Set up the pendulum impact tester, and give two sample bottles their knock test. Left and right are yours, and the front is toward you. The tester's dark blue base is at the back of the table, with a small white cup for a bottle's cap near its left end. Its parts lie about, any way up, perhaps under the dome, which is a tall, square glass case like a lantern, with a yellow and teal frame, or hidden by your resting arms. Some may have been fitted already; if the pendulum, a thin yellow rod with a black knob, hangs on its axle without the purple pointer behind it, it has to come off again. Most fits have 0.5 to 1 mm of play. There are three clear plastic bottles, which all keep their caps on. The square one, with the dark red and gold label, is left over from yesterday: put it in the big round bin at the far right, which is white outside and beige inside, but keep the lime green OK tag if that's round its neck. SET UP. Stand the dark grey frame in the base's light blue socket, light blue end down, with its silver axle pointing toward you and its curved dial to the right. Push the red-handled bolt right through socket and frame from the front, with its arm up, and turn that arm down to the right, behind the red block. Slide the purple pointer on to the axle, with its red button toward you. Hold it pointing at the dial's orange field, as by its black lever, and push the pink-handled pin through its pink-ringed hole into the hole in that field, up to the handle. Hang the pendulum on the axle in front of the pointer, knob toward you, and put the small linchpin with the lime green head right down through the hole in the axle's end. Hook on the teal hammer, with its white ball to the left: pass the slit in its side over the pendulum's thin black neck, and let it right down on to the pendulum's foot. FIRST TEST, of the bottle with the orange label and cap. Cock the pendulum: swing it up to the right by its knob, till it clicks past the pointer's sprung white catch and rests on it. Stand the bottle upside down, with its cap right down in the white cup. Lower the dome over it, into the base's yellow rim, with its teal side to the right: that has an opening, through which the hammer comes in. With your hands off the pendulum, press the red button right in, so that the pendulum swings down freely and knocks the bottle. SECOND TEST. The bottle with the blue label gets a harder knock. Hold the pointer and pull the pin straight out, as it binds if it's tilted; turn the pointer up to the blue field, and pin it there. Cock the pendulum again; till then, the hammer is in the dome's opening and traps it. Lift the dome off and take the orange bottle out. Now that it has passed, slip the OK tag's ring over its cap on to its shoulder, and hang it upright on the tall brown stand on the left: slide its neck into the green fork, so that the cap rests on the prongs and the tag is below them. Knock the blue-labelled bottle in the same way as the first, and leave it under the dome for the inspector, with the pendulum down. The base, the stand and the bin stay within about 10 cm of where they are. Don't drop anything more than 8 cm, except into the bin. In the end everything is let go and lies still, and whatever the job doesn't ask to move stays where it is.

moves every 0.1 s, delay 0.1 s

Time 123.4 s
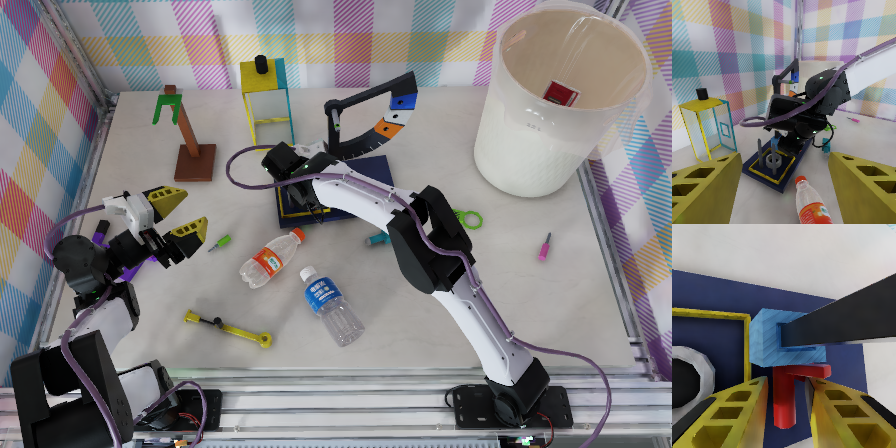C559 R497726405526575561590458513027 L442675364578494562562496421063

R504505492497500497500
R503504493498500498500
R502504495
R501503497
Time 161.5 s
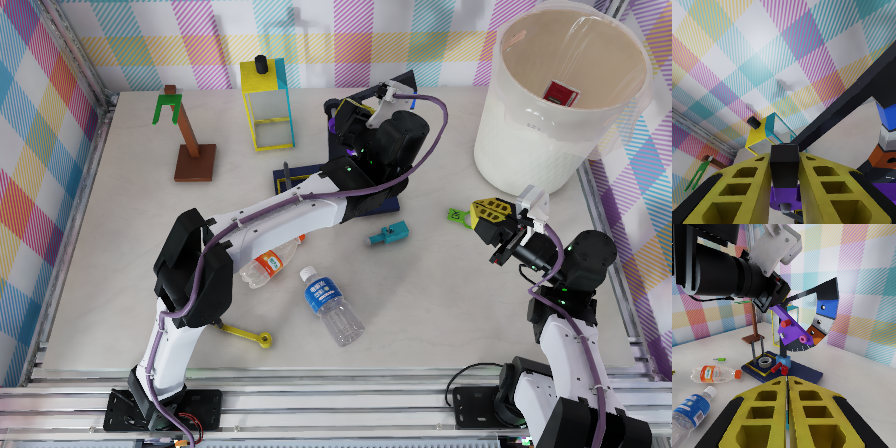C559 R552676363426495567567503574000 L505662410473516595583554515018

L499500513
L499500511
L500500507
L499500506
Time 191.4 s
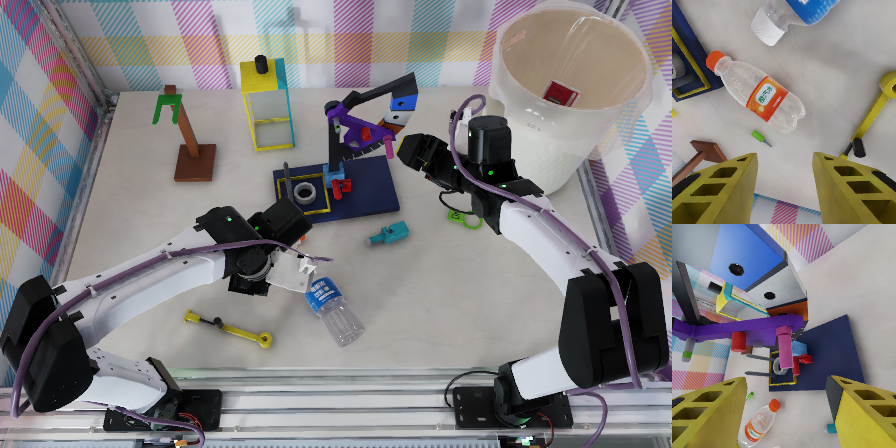C559 R529684397443544569568573510058 L461708346489595529484528405039

L484523464482509495500
L487520466484508494500
L490515470486507493500
L493511474488506493500
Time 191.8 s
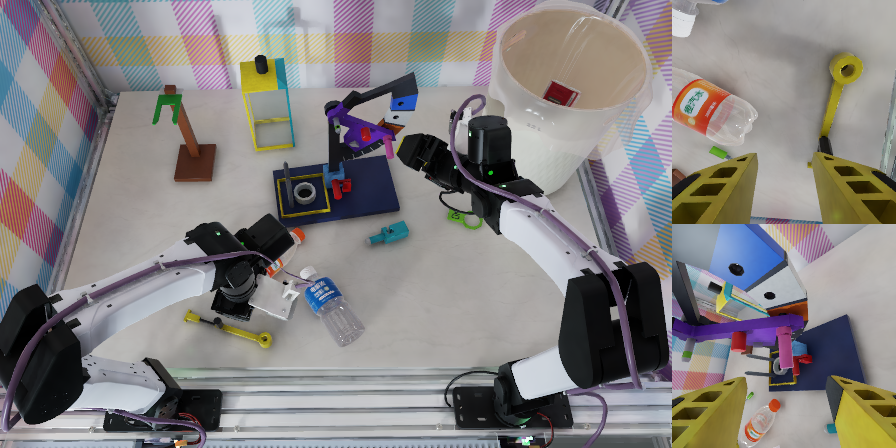C559 R529684397443544569568573510058 L455717337491598515476513404039

L495507479490504494500
L496505481491503494500
L497503482492502494500
L496502483492501495500
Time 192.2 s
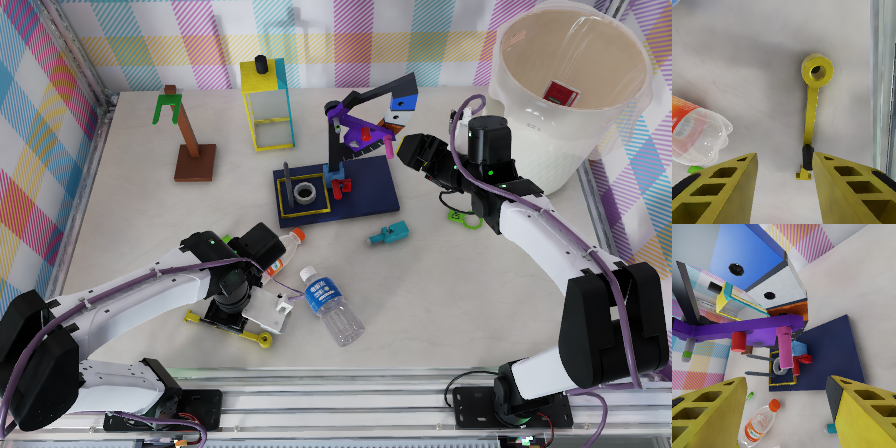C559 R529684397443544569568573510058 L454721333494599510472507404039

L497501484492501495500
L497500485493501495500
L496501484493500495500
L496501484493500495500
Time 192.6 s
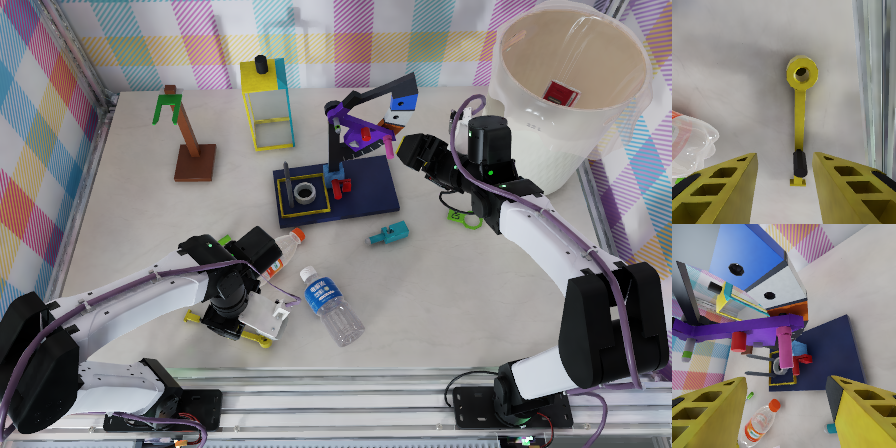C559 R529684397443544569568573510058 L453723331495600506470504405039

L497499486494500496500
L498497488494500496500
L499496490495499496500
L499496490495499496500
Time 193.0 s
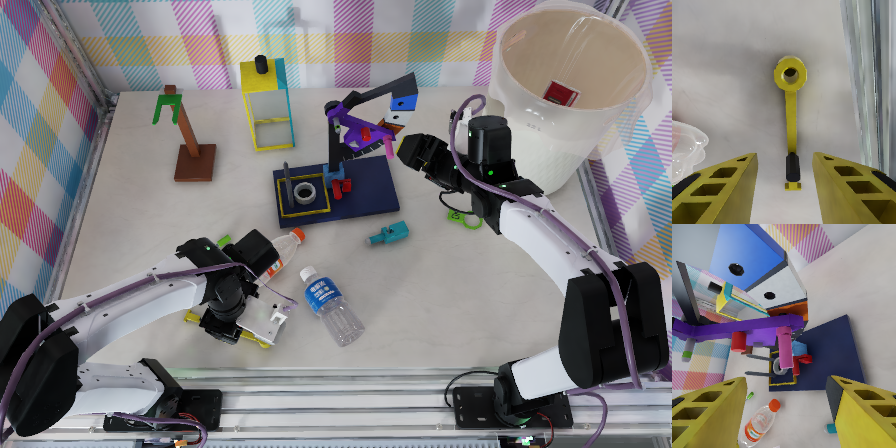C559 R529684397443544569568573510058 L453723330495600504469503405039

L498496490496498496500
L498496490496498496500
L498496491496499497500
L498498492496499499500
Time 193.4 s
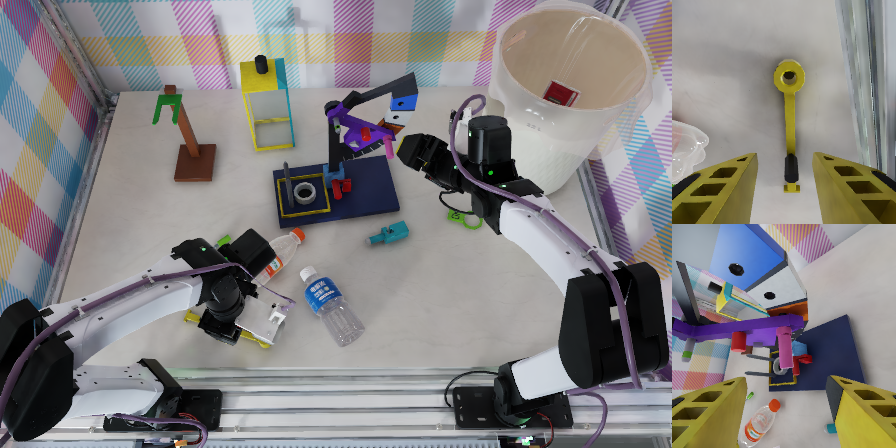C559 R529684397443544569568573510058 L453722329500600504470504405039

L496500493496500501500
L496500494497500502500
L496500496
L497500498
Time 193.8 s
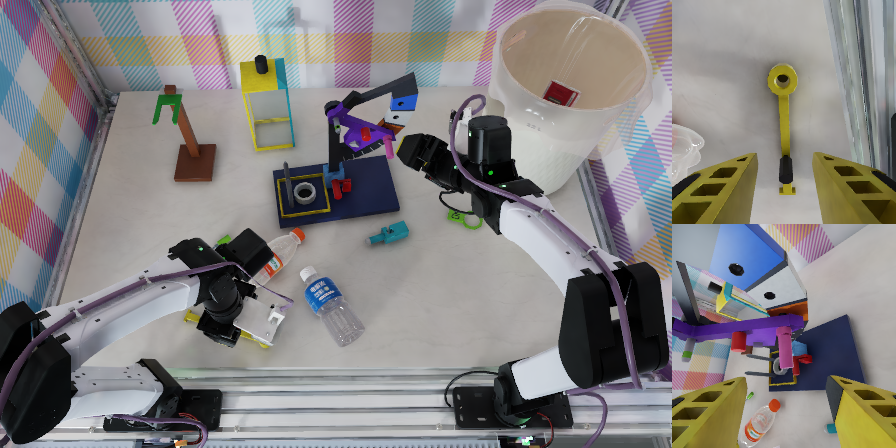C559 R529684397443544569568573510058 L453722328500600501470501405039

hold
hold
hold
hold
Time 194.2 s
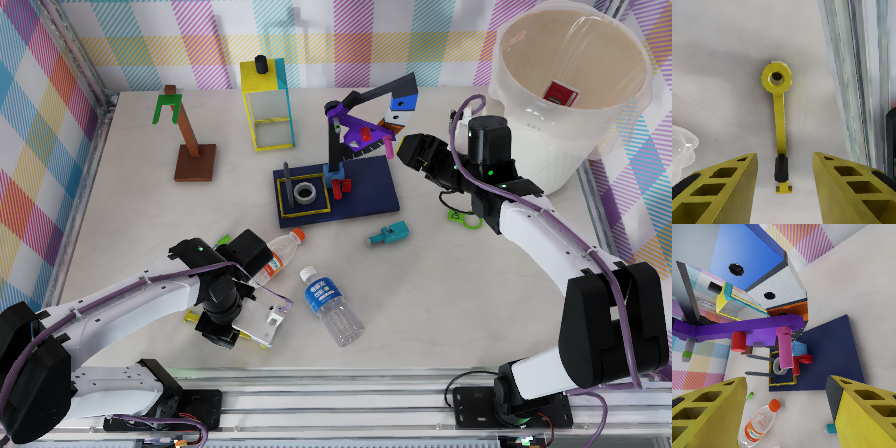C559 R529684397443544569568573510058 L452722327499600500470500405039

L501508503500499500500
L501516504500498501500
L501524505
L503526507501497500500
L506520509503497499500
L507516511504498498500
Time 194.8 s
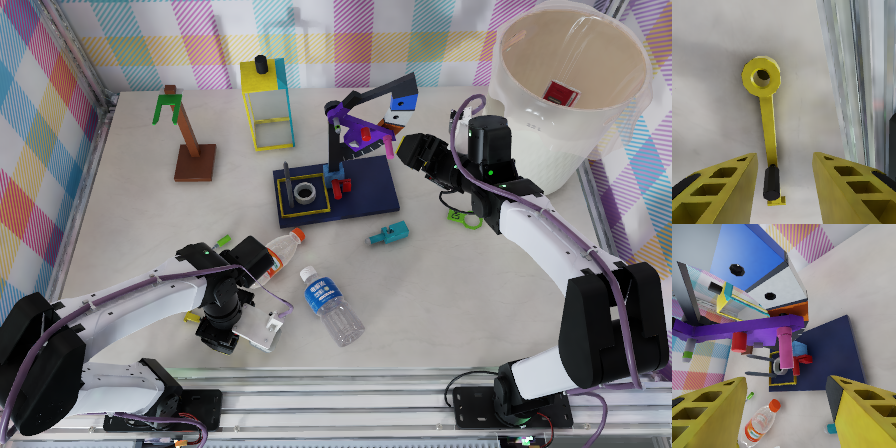C559 R529684397443544569568573510058 L451729326496600497471495404039

L507515511504498498500
L506515509504498498500
L505512508503498498500
L505511508503498498500
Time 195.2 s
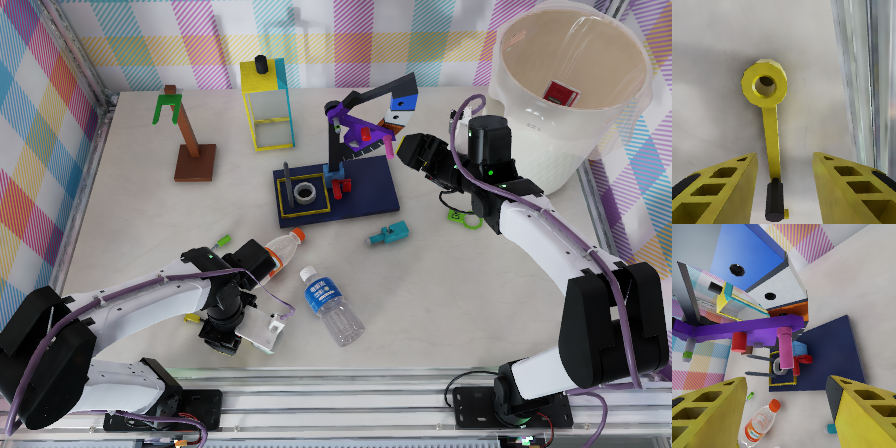C559 R529684397443544569568573510058 L451732326497600498471497404039

L505512508503498499500
L505514507503498499500
L504514507503498499500
L505510507503498499500
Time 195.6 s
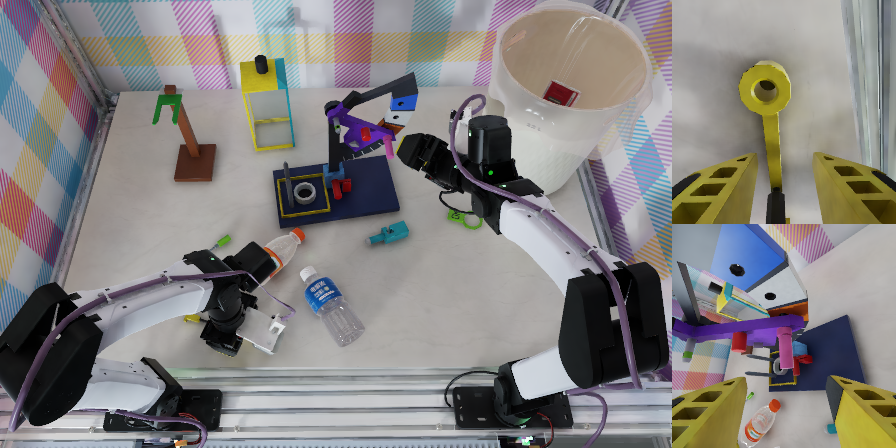C559 R529684397443544569568573510058 L451734326497600498471497404039

L505507508503498499500
L505506507503498499500
L504505507503498499500
L504505506503498499500
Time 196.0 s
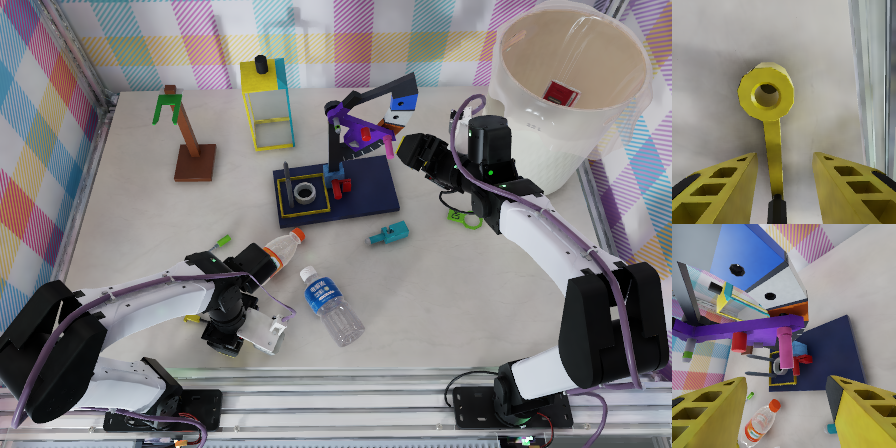C559 R529684397443544569568573510058 L451735327497600498471497404039

L503505506502498499500
L503504505
L502503504
L501501503
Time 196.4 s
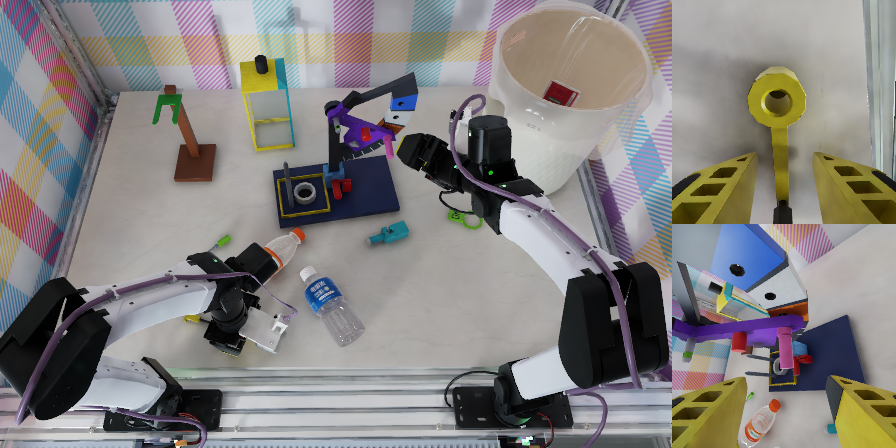C559 R529684397443544569568573510058 L452736328498600499472499404039

hold
hold
hold
hold
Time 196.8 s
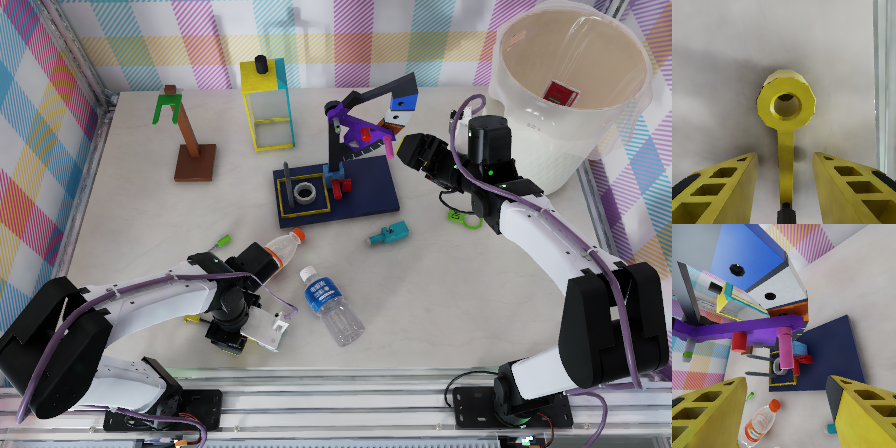C559 R529684397443544569568573510058 L453736328498600500473499404039

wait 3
L499500500500500501460
L499500500500500501460
L499500499500500500484
L500500499500500500491
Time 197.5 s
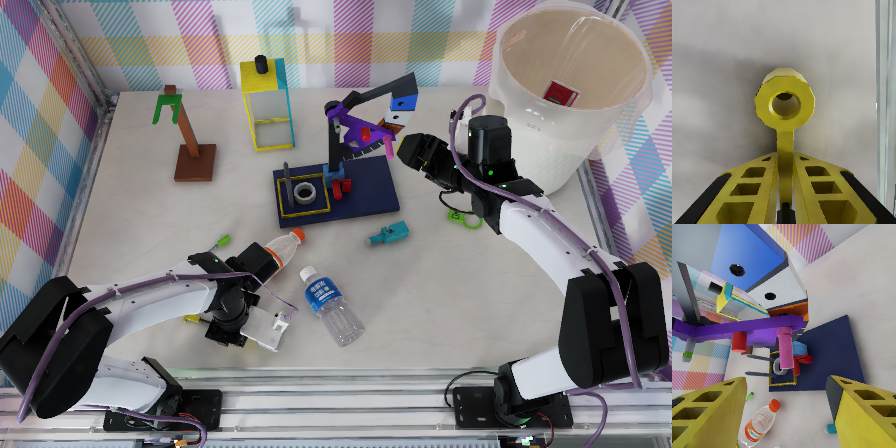C559 R529684397443544569568573510058 L452736328498600500473499404009

L500500499500500500491
L499500499500500500491
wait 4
R503499496504499499500 L499489499
R507497491508498497500 L499479499
R511496483514496495500 L499466499501500500491
R516494475519494493500 L501455501502500500491
R517490472524492492500 L502448501508497500491
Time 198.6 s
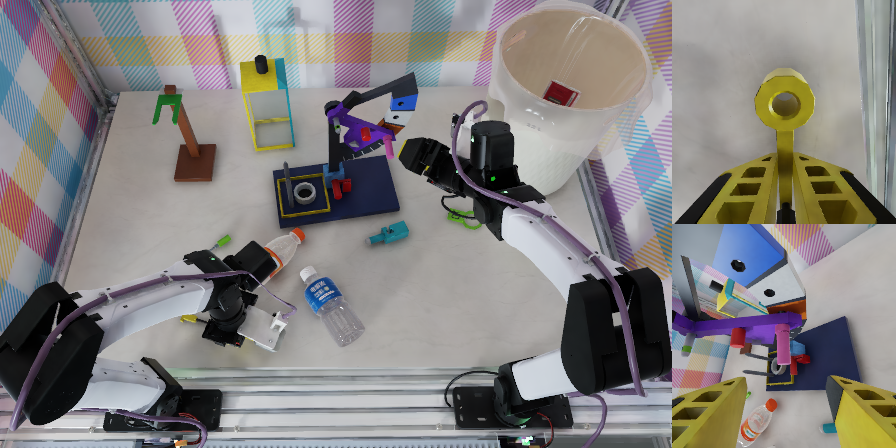C559 R532685394443541571570570515058 L452730328499600501473500404009

R515486472526490491500 L499447496512494502491
R508488478522491493500 L496459493510494502491
R508489477522490492500 L496461495513492501491
R509490473523490491500 L496461500516489500491
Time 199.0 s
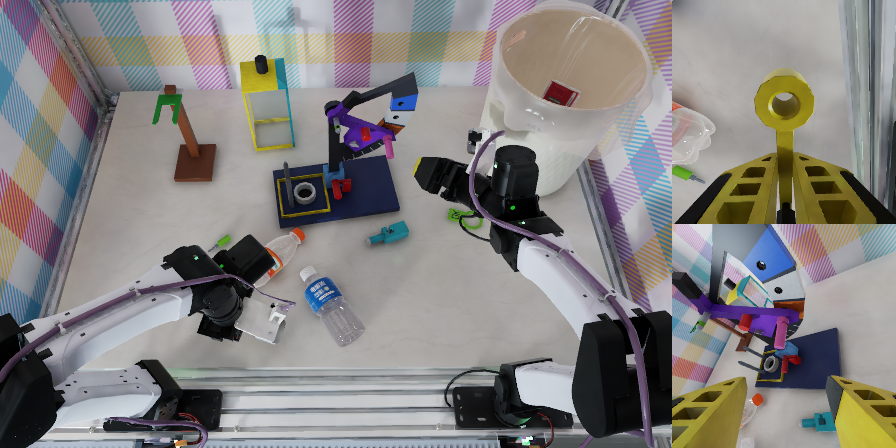C559 R537682388442530575573561532058 L453718328498599512479511403009

R513491468525489490500 L503458507520487496491
R513489466527489490500 L508457515523485493491
R512489466528488489500 L513460523523484491491
R510490466528487489500 L518462528523484489491
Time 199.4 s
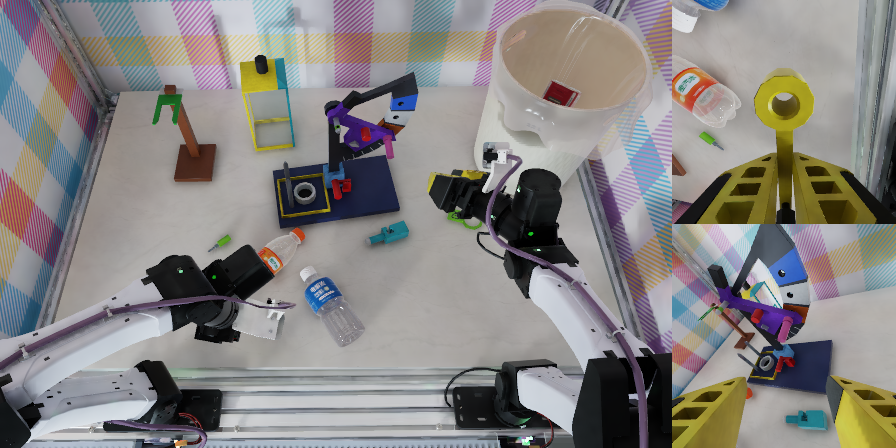C559 R544680380439518577575546548058 L454710330499595530490530405009

R509491465528487488500 L525463534523484486491
R508492464528486488500 L532463539524485483491
R502495472521488491500 L531468534520489485491
R501496473519488491500 L535469536520490484491
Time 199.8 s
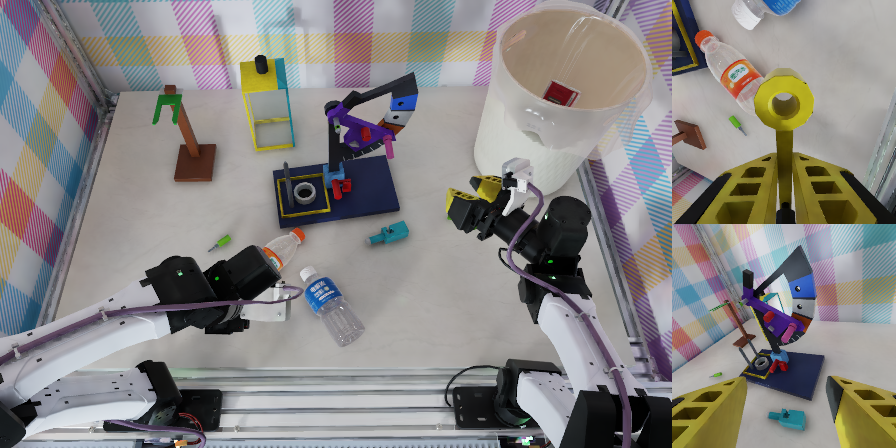C559 R550677373435505576574527561058 L458704337500589545506545411010

R501497472519489491500 L539468539521490483491
R503500473516491492500 L538469536519491483491
R501501475515491493500 L541467539520491482491
R499502478513491494500 L544465541521490480491
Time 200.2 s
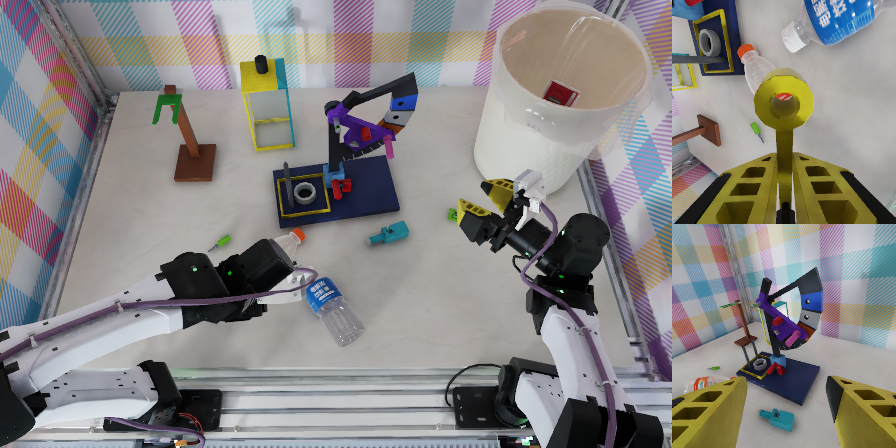C559 R552674368431498572571512569058 L464702344502584555517554417010

R498505481510492495500 L541466538520491481491
R496506485507494496500 L543464540521490480491
R495507488504495497500 L545462542522489478491
R496509491501497498500 L540463537520491480491
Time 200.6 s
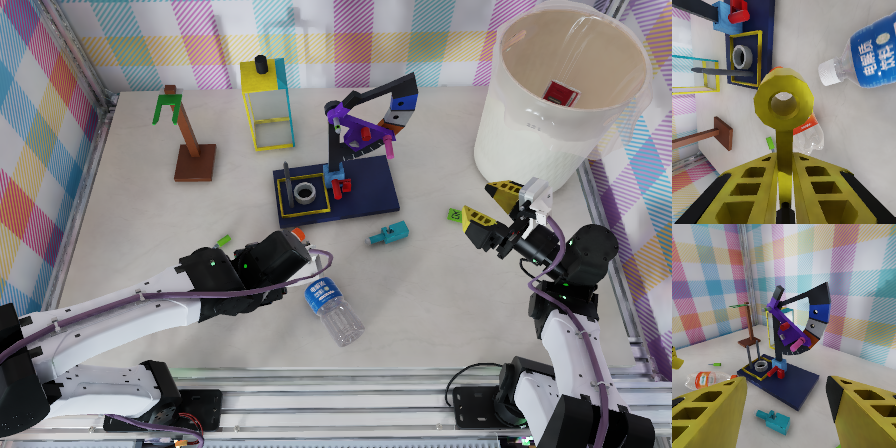C559 R553673365427493568568504573058 L471700353504576565529561427010

R497511493 L541461539521490478491
R498511493 L542459541522488476491
R498511494 L546457544524486474491
R499509495 L545456544525485472491
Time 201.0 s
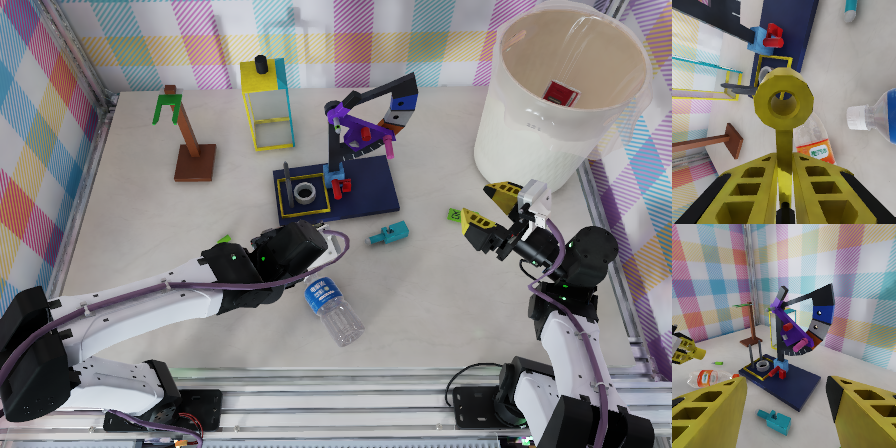C559 R552674364427494568568503574058 L479698362505567574543566438010

R499506497 L543455542525485470491
R500504498 L541453540526485469491
R500503499 L539453538525485469491
R500502500 L537453536525485468491
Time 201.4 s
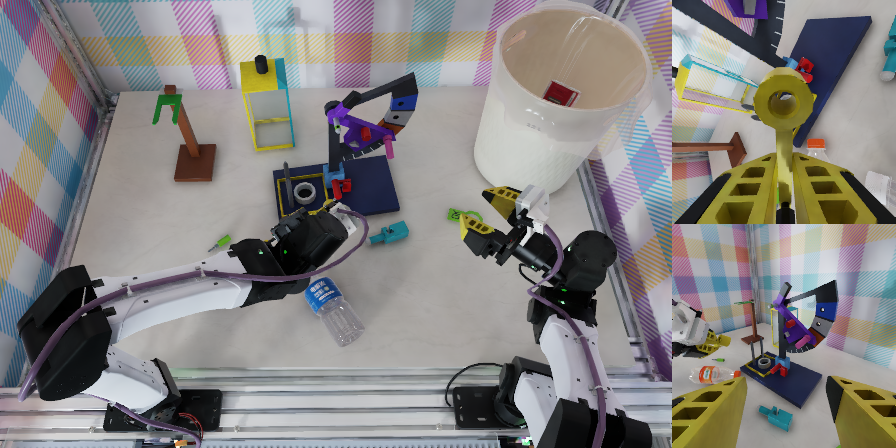C559 R552675363426494567567502574058 L487696373505553585562565456010

R500502501 L534454534525485468491
L532455531524485467491
R500502501 L529457528524485467491
L527458526523485466491
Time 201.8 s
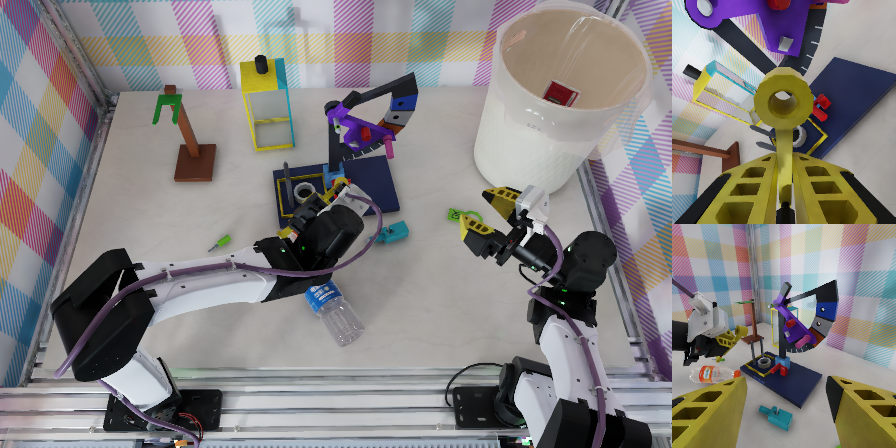C559 R552675363426494567567502574058 L494693381502539592578557475010

L523459523523485466491
L521461520523485465491
L518464517522486465491
L517467515522486465491
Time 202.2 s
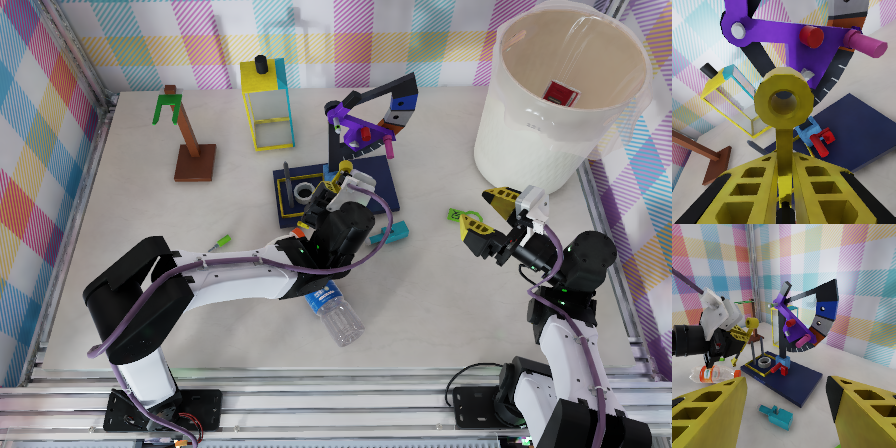C559 R552675363426494567567502574058 L497691387496525597591542493010

L515469513521486465491
L513471511521486465491
L509473513520488467491
L507475514518490470491
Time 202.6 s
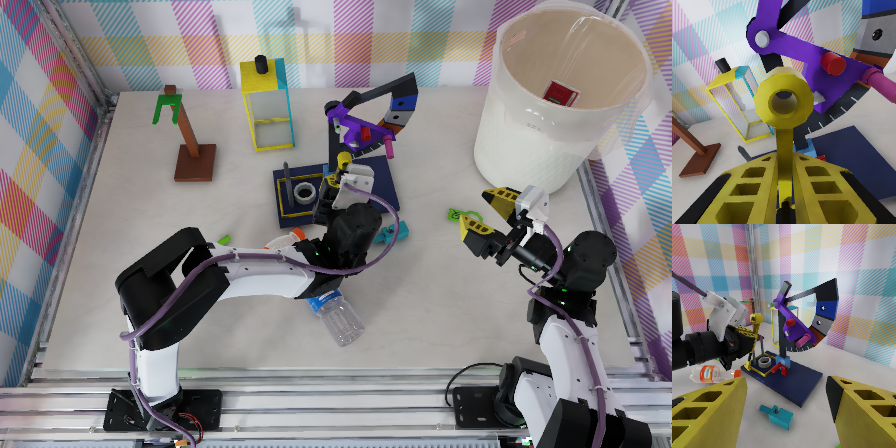C559 R552676363426494567567503574058 L499691392487513598597521509010

L506476512515492475491
L505476512512495480491
L504476512510496484491
L502479514508497487491
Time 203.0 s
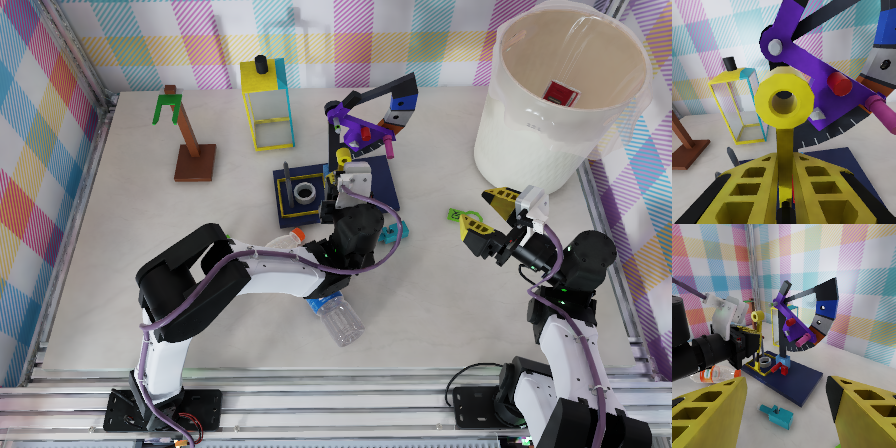C559 R552676363426495567567503574058 L500689394485508599599508515010

L502482515507498489491
L502484515506498491491
L504485514506499492491
L507485511506500492491
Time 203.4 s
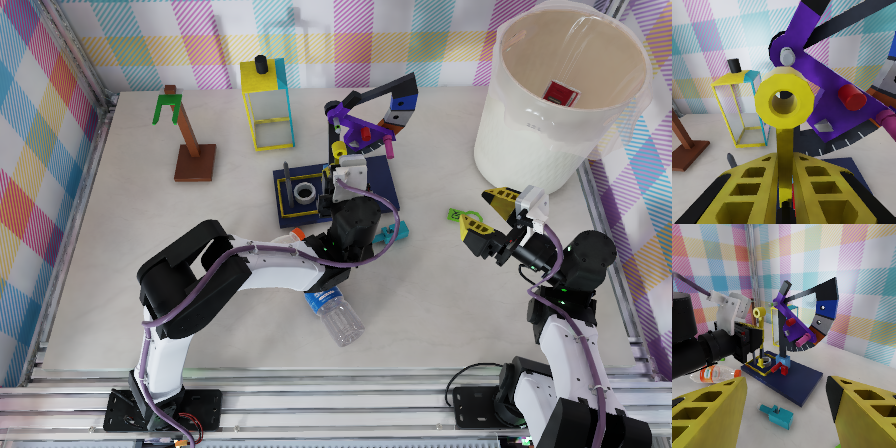C559 R552676363426495567567503574058 L498688397482507598598506518010

L508485509506501492491
L509485507506501492491
L509484507506501492491
L509484507506501492491
L508484506506501492491
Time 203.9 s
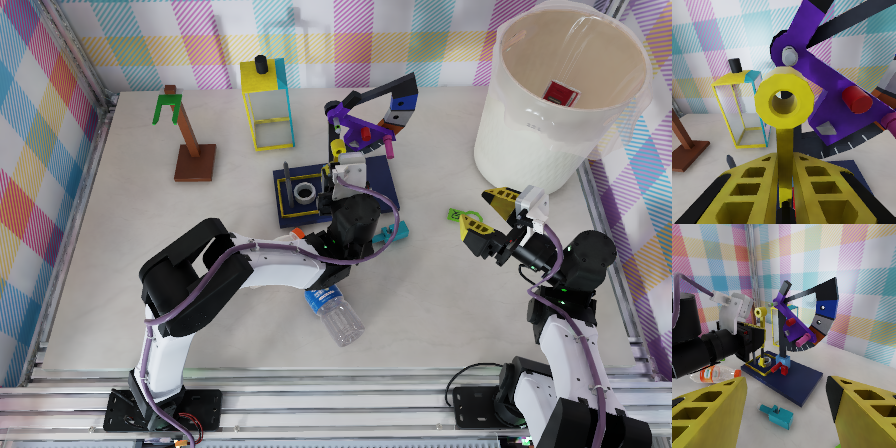C559 R552676363426495567567503574058 L499688398482507598598504518010

L506486505505501493491
L503490503503501496491
L502495502502501498491
L502499501
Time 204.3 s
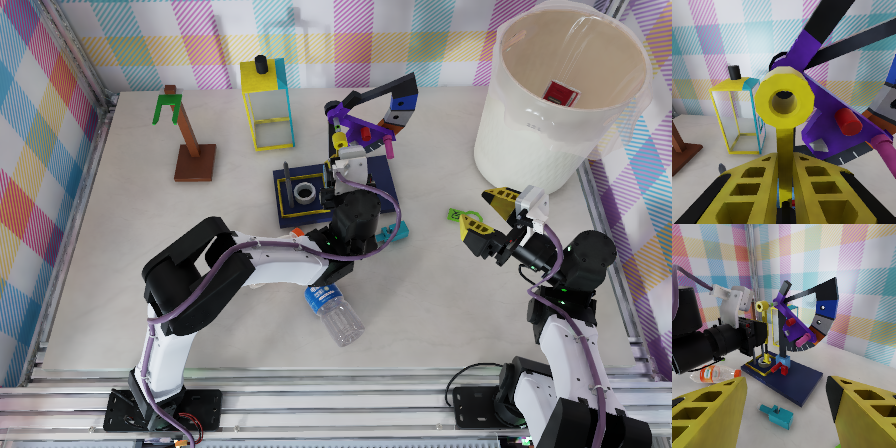C559 R552676363426495567567503574058 L500684399482504598598498518010

hold
hold
hold
hold
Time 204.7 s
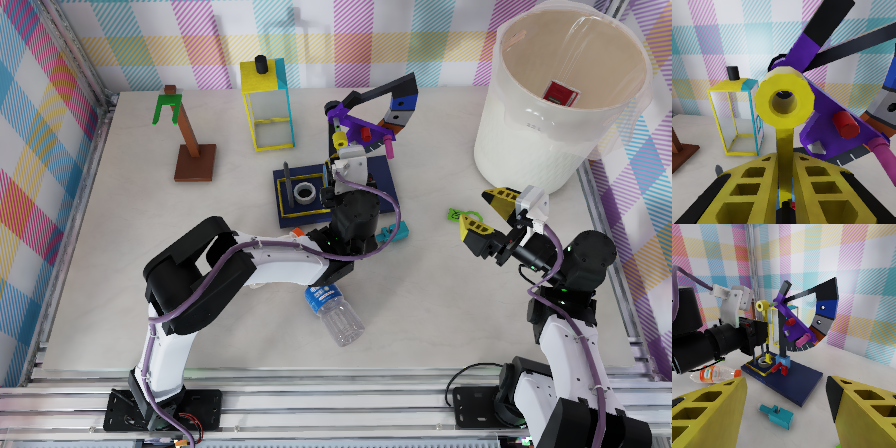C559 R552676363426495567567503574058 L500684399483503598598497518010

hold
L499501502
L498502505501500502491
L498502508502500502491
L498503508503500502491
L499500505503501501491
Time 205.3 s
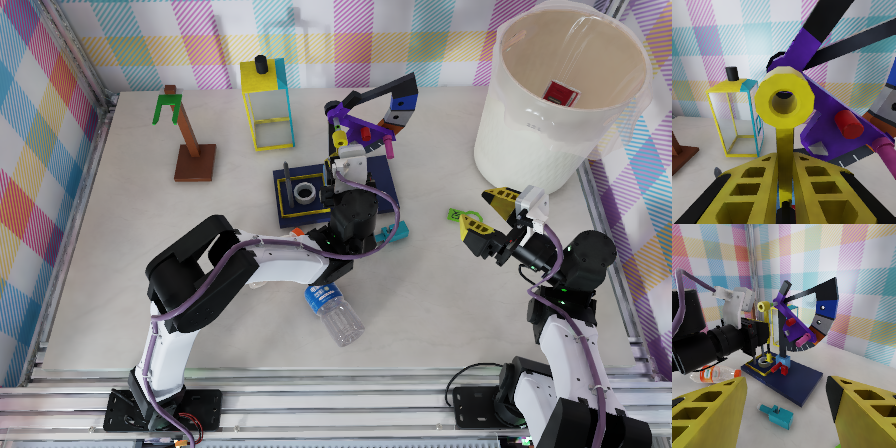C559 R552676363426495567567503574058 L500686401482502598598499518010

L500497502
L500496500
L499498500
hold
